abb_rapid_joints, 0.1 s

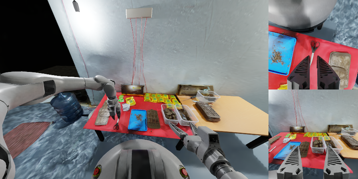R joints -128 4 8 -163 6 -18 6, 333 -258 203, 92 0 -38, -1 -100 -2, 119. L joints -39 48 109 -91 17 -36 -64, 483 194 60, 0 0 -100, -14 99 -1, 31. Base. Camera 39 25 657, 84 1 -55, 1 -100 -1
T_ROB_R: MoveAbsJ [-127.6,3.5,7.8,-163.1,5.6,-17.9,5.6], vmax, fine, tool0;
T_ROB_R: g_MoveTo 119.0;
T_ROB_L: MoveAbsJ [-38.6,48.0,109.4,-90.8,17.1,-35.7,-64.1], vmax, fine, tool0;
T_ROB_L: g_MoveTo 30.5;
Set_base [0.0,0.0,0.0];

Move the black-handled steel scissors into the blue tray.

T_ROB_R: g_MoveTo 118.9;
T_ROB_L: MoveAbsJ [-39.2,46.6,111.8,-89.2,18.3,-38.3,-61.2], vmax, fine, tool0;
T_ROB_L: g_MoveTo 31.5;
